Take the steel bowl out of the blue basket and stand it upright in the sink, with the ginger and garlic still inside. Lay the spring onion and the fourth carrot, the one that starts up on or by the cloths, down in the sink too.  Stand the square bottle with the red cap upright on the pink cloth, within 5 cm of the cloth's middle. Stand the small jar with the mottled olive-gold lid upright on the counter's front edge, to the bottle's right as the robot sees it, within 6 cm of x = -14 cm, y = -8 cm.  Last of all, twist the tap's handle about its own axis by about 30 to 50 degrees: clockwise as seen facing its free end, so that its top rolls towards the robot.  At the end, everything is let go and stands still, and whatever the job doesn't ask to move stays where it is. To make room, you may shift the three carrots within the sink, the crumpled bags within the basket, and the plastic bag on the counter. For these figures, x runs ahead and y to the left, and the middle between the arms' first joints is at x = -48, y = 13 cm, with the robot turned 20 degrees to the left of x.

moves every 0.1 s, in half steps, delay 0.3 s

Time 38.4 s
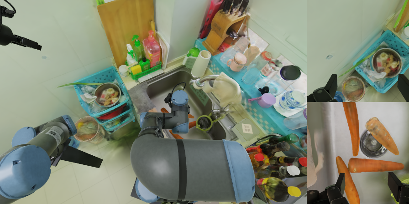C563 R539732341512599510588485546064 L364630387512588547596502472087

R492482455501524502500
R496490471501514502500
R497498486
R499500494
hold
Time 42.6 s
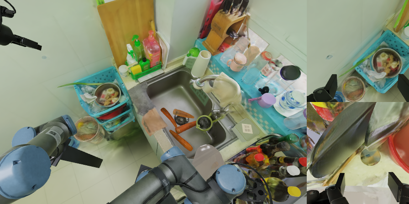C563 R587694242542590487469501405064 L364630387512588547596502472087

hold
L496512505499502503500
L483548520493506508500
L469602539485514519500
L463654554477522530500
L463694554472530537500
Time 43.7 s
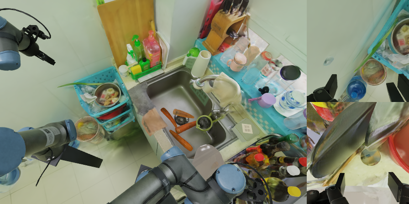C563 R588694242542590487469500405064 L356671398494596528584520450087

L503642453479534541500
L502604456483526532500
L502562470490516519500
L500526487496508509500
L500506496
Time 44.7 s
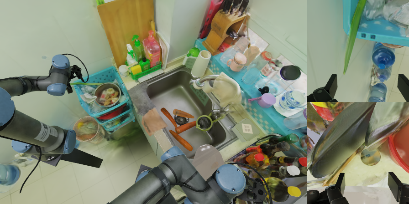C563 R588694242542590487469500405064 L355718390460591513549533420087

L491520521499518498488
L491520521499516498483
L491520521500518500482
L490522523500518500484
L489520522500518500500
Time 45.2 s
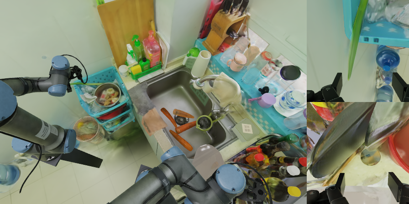C563 R588694242542590487469500405064 L354721393461591516542533416074

L489520522498516501484
L490522519498516501484
L490524519500516500485
L489524522500516500500
L493516513500510500500
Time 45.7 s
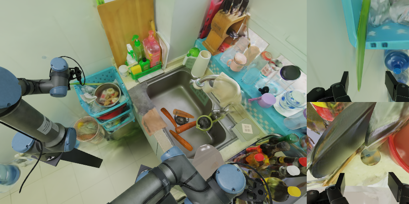C563 R588694242542590487469500405064 L352725398464591521530533411049

L491518509500506500495
L491520509500504500495
L490524507500504500495
L492522506
L489522506
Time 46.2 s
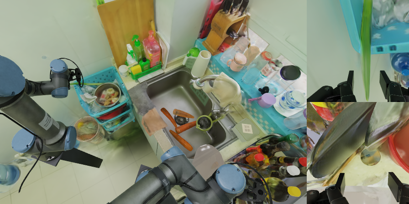C563 R588694242542590487469500405064 L350730402466591525522534408038

L493520504
L495512503
L498506501
hold
L498502501499500498464
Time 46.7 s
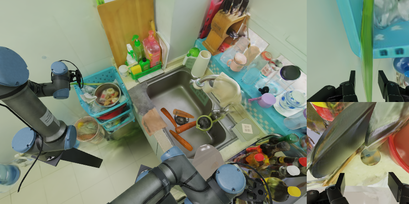C563 R588694242542590487469500405064 L348734403466591525521534408036

L497500499499500498464
L497500499500500500466
L500498500501500502481
L500500500500500500489
L502502499497500499489
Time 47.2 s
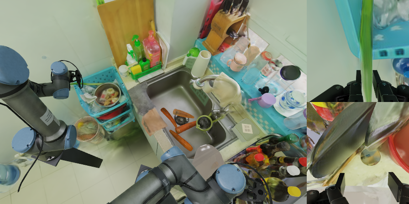C563 R588694242542590487469500405064 L348735403467591525521533408015

L500500500500500500490
hold
hold
hold
hold
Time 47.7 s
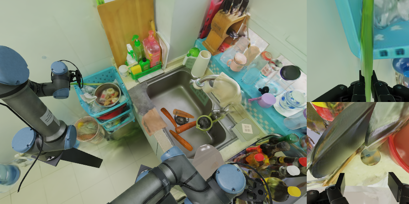C563 R588694242542590487469500405064 L348735403466591525521533408010

L497490499505500488490
L494478497511500478490
L491478496510500481490
L491478496510500481490
L491478496512500480490
L490476494513498477490
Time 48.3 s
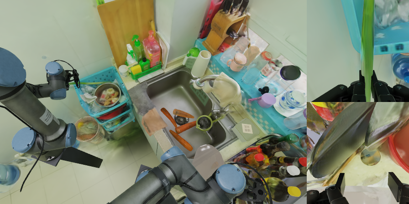C563 R588694242542590487469500405064 L348733403473592529524535409010

L491476496513498477490
L488472495514500475490
L490474494513500477490
L491476496514500479490
L491476496513500477490
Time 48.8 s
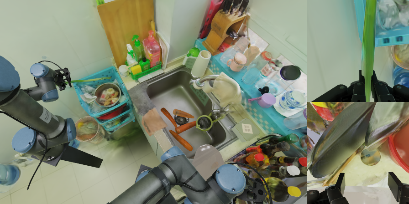C563 R588694242542590487469500405064 L346728402489592537530539413010

L491480496511500483490
L496488497504500491490
hold
hold
hold
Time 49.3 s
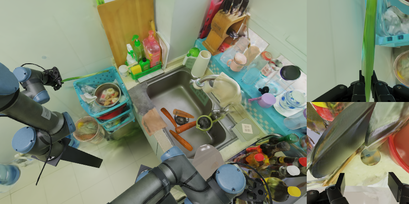C563 R588694242542590487469500405064 L344722401503589546537541417010

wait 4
L502498499
L512492496498504501490
L527484490496508502490
L541476483494512501490
L552468475494516501490
L561460466491520500490
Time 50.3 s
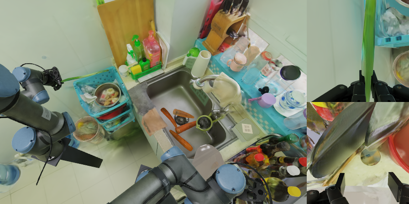C563 R588694242542590487469500405064 L345721400504589545536541416010

L571454456490522503490
L576450446488524504490
L579450436488526504490
L578450425488526502490
L576452417488526504490
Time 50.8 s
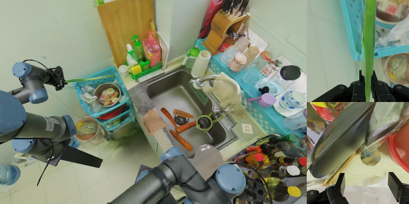C563 R588694242542590487469500405064 L358713393509592538523535409010

L571454411488526504490
L562458408490524503490
L554464410490522503490
L545470418493520504490
L537476429493518504490
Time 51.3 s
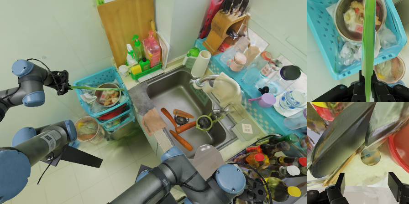C563 R588694242542590487469500405064 L375702375514595527503527404010

L525482444495512503490
L515490465496508502490
L506496486
L501500497
hold
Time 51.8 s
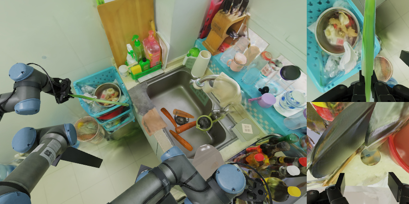C563 R588694242542590487469500405064 L384696358515597519490521403010

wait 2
L503498501
L508488507497502499490
L517474520497508499490
L528462532497512499490
L544456545496518500490
L559452557495520498490
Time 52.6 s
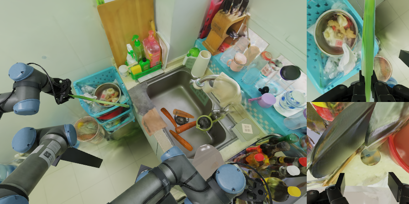C563 R588694242542590487469500405064 L385694358515597518487520403010

L575452569493524499490
L593456578493526499490
L616466583494528501490
L638478586492530502490
L660496581492530502490
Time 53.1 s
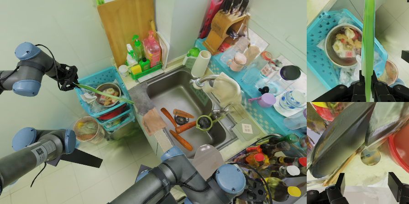C563 R588694242542590487469500405064 L398684370518598512473517405010

L682514571492532502490
L702536556492532502490
L717554539493532504490
L726574517491532505490
L728588491494530506490
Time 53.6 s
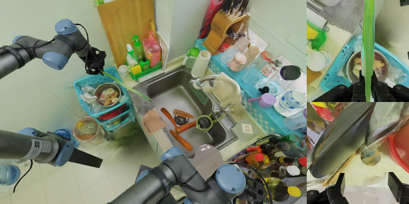C563 R588694242542590487469500405064 L433682389519598502451511414010

L721600469494530506490
L710610448496528505490
L692614435496526505490
L667610423496522505490
L641600424496518505490
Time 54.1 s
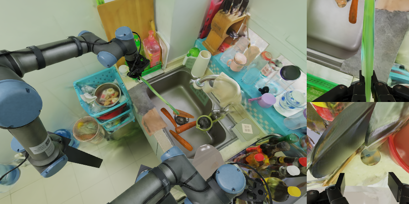C563 R588694242542590487469500405064 L484700389515599493431505428010

L609586429497516504490
L580568442499512503490
L547542461499508503490
L520518483
L504506495
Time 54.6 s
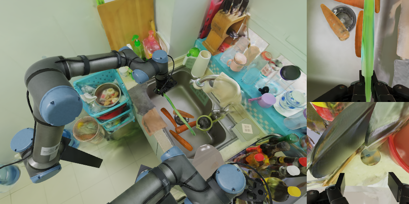C563 R588694242542590487469500405064 L517722374510599488420501440010

hold
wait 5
L514548501
L542654503
L559752496
L545738490
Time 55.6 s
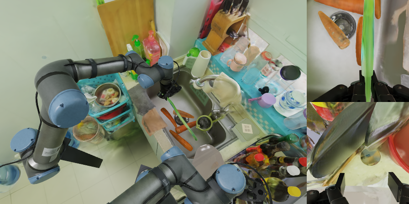C563 R588694242542590487469500405064 L522727370509599487419500442010

L519630490
L504532498
L500498500
hold
hold
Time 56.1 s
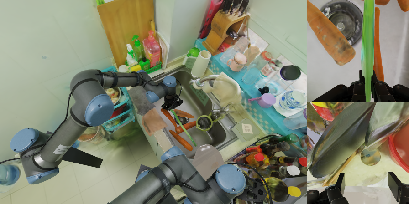C563 R588694242542590487469500405064 L530766369508599487419499442010

L501506502
L501514502
L500522500
L499526498
L499526498
L499526498
L500518500
L500510500500500500527
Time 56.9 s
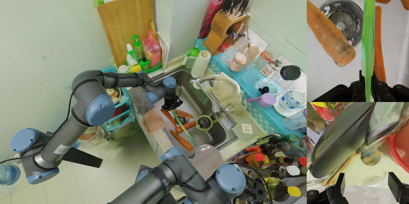C563 R587694242542590487469500405064 L530769369509599487419500442010

L500504500500500500527
L499504498500500500527
L497504499500500500516
L497492499
L500478500
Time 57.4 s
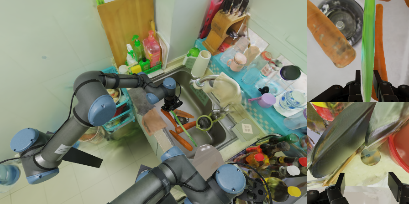C563 R587694242542590487469500405064 L531771369509599487419500442027

L500472500
L501468502
L500466500
L500472500
L500484500
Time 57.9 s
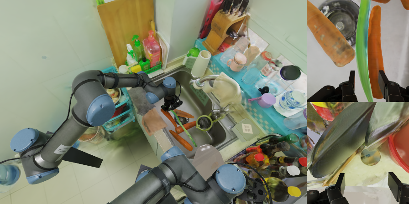C563 R587694242542590487469500405064 L530768369509599487419500442037

L501494502
L501494502
L501496502
L503496501
L503496501
L501496502
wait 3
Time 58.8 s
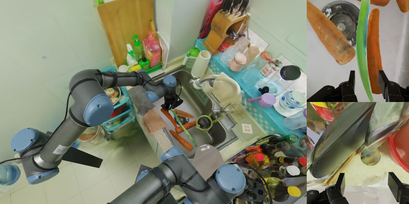C563 R587694242542590487469500405064 L530764369509599487419500442037

hold
L495488503
L481450512502496499500
L459398526504494500500
L435350535507490501500
L409318534509488500500
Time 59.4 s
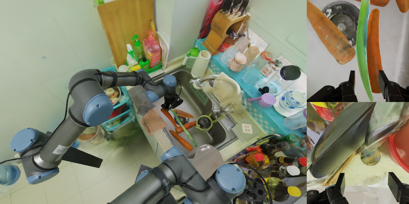C563 R587694242542590487469500405064 L530763369509599488419500442037

L388302527511486499500
L367300518512486501500
L358310505512486501500
L354330493512486501500
L362354482510486502500
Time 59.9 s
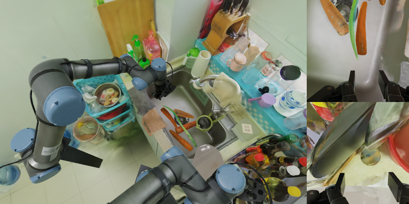C563 R587694242542590487469500405064 L511726376510599495424504435037

L375386478508488503500
L405418478507492501500
L438454485504494500500
L474480493
L493498499
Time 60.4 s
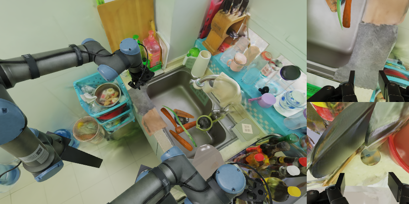C563 R587694242542590487469500405064 L480691373509600504431509428037

hold
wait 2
L491516509
L468554528498490501500
L430606553497480504500
L391654567496468505500
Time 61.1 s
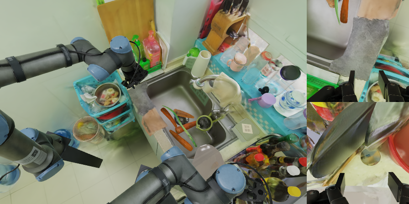C563 R587694242542590487469500405064 L475687372509599505432510427037

L354684566496462505500
L326696547494456506500
L312688520494454506500
L309672490492456506500
L326644465494458506500
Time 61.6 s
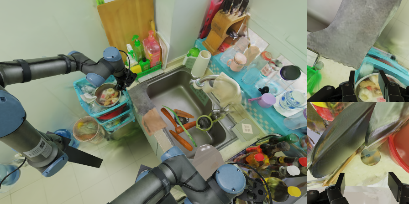C563 R587694242542590487469500405064 L453716384506600505448507415037

L351614450494464506500
L387580449496472502500
L431546464496482502500
L470520482498492501500
L495506496
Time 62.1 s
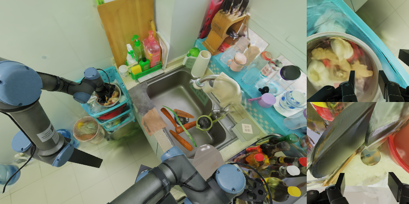C563 R587694242542590487469500405064 L414750379500600501479501402037

hold
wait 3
L499512498
L499524498500504500500
L498532496
L498532496
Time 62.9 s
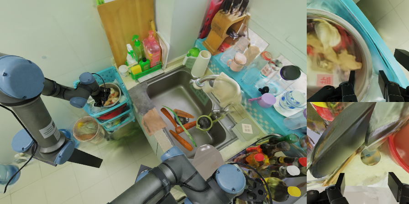C563 R587694242542590487469500405064 L408755376500600500484500401037

L498532496
L499528498
L499526498
L499522498
L499522498
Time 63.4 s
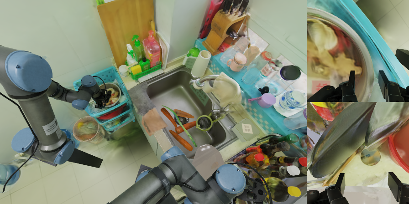C563 R587694242542590487469500405064 L408761375500600500482500402037

L499516498
L500512500
L500506500
hold
L500500500504502498463
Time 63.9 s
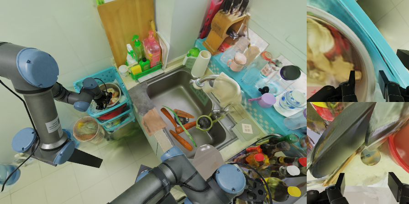C563 R588694242542590487469500405064 L408766375500600500482500402037

L500498500506502499463
L499498498510502497464
L498498501514500497480
L501488502522500495482
L500476504529500496483
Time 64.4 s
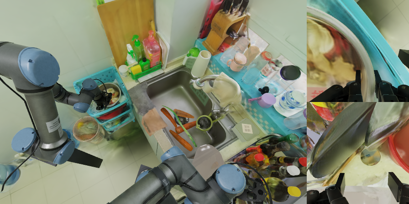C563 R588694242542590487469500405064 L408766375500600503481503402019

L502466504533500494485
L501466502531500495486
L501474502524500494488
L504476498517500498488
L503474494512500498488
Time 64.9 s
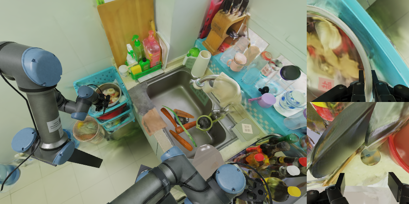C563 R588694242542590487469500405064 L408762376504597523482523404012

L504468491512500498490
L504466491514500497490
L503474494510500497490
L504476491
L506474490
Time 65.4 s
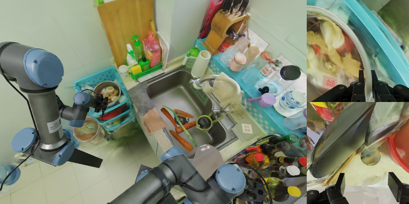C563 R588694242542590487469500405064 L409756375507593535483536408011

L508470485
L508470485
L507472483
L507470483
L507470483
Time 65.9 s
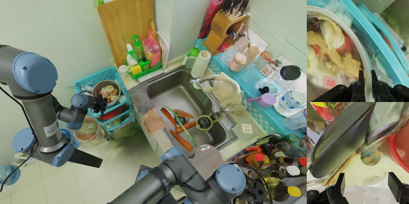C563 R588694242542590487469500405064 L410750372507592538483539409011

L505470484
L506472486
L505472484
L508470485
L507470483
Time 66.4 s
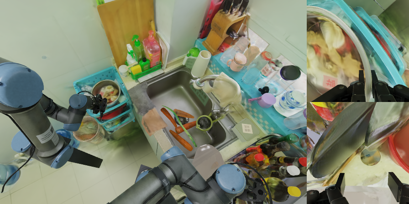C563 R588694242542590487469500405064 L411744368507592538483539409011

L508470485
L505478488
L505478488
L504478486
L506474486
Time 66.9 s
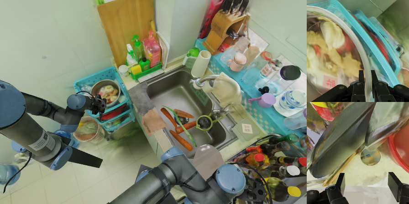C563 R588694242542590487469500405064 L413738365507592538483539409011

L504484491
L501492497
hold
hold
hold
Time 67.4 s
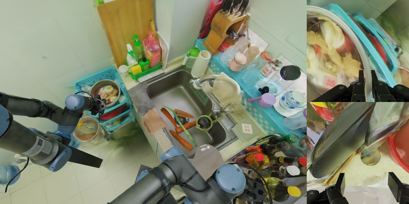C563 R588694242542590487469500405064 L413734362507592538483539409011

hold
L508492498500502500490
L527474490503508501490
L551446477503516501490
L570420461504524500490
L578398443502528499490
L575384424504530498490
L564378412504530498490
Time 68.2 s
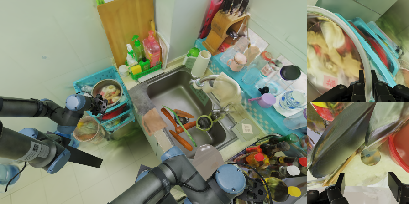C563 R588694242542590487469500405064 L419728359509592538477539411011

L547388410504528498490
L529408422502522499490
L515440447502514499490
L505472475500506500490
L502492495
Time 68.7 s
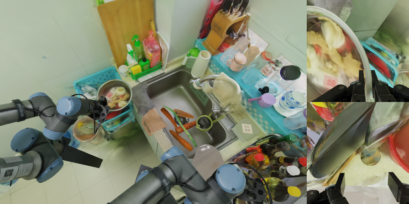C563 R588694242542590487469500405064 L433703341519591537458541419011

hold
hold
hold
L507496505
L525490516
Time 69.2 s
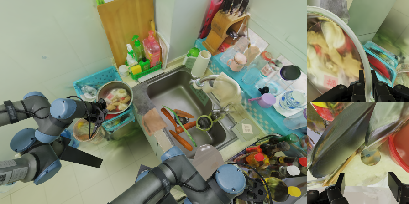C563 R588694242542590487469500405064 L434697336520591536454541421011

L552482534500502500490
L582476549502504499490
L609476565502506499490
L632484575500506500490
L653496584500506500490
L669516585500508500490
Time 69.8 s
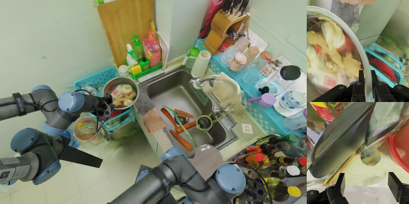C563 R588694242542590487469500405064 L445694343521591536453542422011

L681538586500508500490
L685560581498508501490
L686580574500506500490
L678598562500506500490
L662612550500506500490
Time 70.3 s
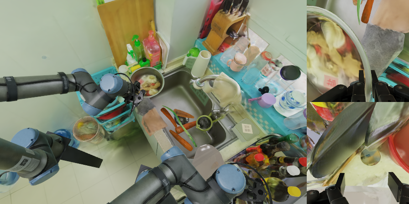C563 R588694242542590487469500405064 L482696363523591535449542425011

L644616537500506500490
L622614526500506500490
L600602518
L571580510500504500490
L542552503
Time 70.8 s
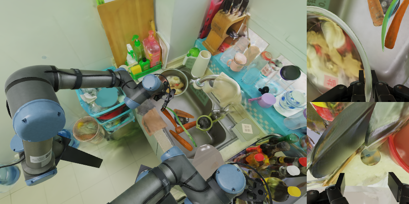C563 R588694242542590487469500405064 L519719375525591533446542427011

L518524500
L506508499
L503502496
L503502496
L501504497
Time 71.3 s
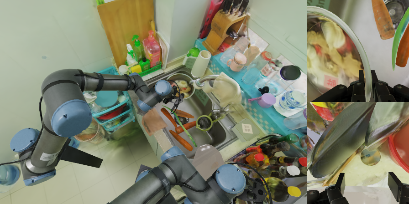C563 R588694242542590487469500405064 L531732378526591533444542429011

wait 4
L505536509499504503490
L510618528497510504490
L509692543496516505490
L501682540495514503490
L498598522496508502490
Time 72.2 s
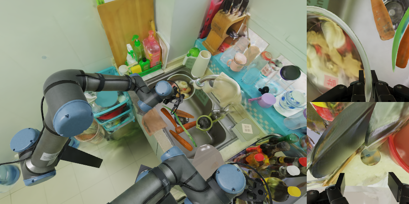C563 R588694242542590487469500405064 L532737378526591532443541429012

L499524507
hold
hold
hold
L499506503
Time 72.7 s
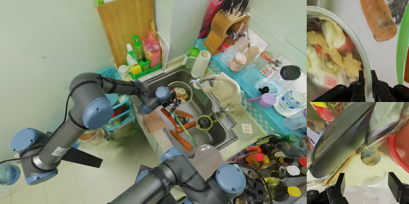C563 R588694242542590487469500405064 L533763383526592528437538433012

L499512503
L500518504
L499522503
L501522502502500499490
L501522502
L501522502
L501522502502500499490
L501520502
